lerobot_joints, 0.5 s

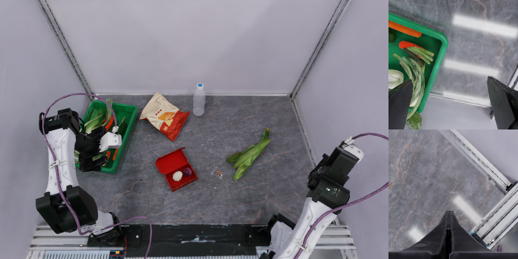R joints -37 43 65 -62 6 5, 146 -427 264, 55 -54 -64, -70 -72 0, 0. L joints 21 83 85 -91 23 97, 237 355 207, 14 -38 -92, -97 -24 -5, 85. Camera -160 16 981, 56 -2 -83, 0 -100 2
{"right_j1.pos": -36.6, "right_j2.pos": 42.7, "right_j3.pos": 64.6, "right_j4.pos": -62.2, "right_j5.pos": 5.6, "right_j6.pos": 5.2, "right_grip.pos": 0, "left_j1.pos": 21.1, "left_j2.pos": 83.0, "left_j3.pos": 85.1, "left_j4.pos": -91.4, "left_j5.pos": 23.4, "left_j6.pos": 96.8, "left_grip.pos": 100}

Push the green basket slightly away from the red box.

{"right_j1.pos": -36.6, "right_j2.pos": 42.7, "right_j3.pos": 64.6, "right_j4.pos": -62.2, "right_j5.pos": 5.6, "right_j6.pos": 5.2, "right_grip.pos": 0, "left_j1.pos": 22.0, "left_j2.pos": 84.9, "left_j3.pos": 85.5, "left_j4.pos": -93.8, "left_j5.pos": 24.3, "left_j6.pos": 96.6, "left_grip.pos": 100}
